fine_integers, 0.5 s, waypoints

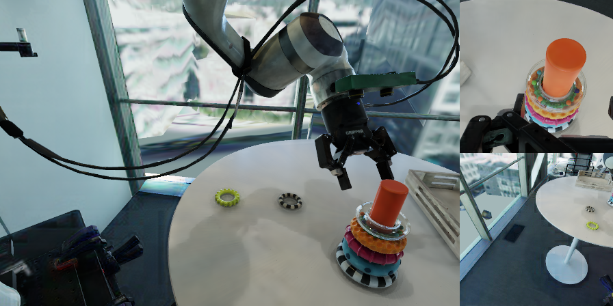R 620 -305 165, -28 -66 -70, -92 38 1, 88. Camera 200 -431 426, 55 69 -47, 78 -62 0
62006,-30499,16500,13509,-20111,5559,8760

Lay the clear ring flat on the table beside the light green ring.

60860,-34193,12335,13562,-20088,5618,8760
